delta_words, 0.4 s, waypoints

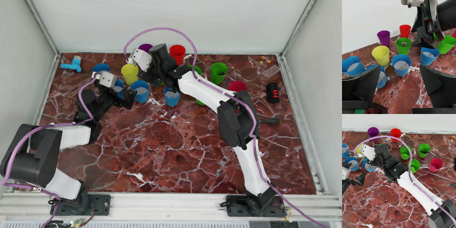R -63 766 664, -48 57 67, -44 50 -74, 52. L -173 749 573, 50 4 87, 87 -1 -50, 90. Camera 923, 0 86 52, 100 -1 0

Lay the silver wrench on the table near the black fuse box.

R left 25 down 39 away 34 cw 1 close 1 L right 0
